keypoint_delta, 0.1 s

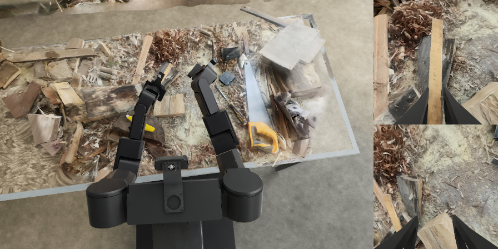R 27 1148 584, -28 89 36, 73 44 -53, 48. L -150 1191 571, 21 66 72, 87 20 -44, 19. Camera 1292, -1 96 29, 100 1 0

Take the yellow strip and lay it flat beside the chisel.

R500500500497498502503502498 L536504482495488510529495495
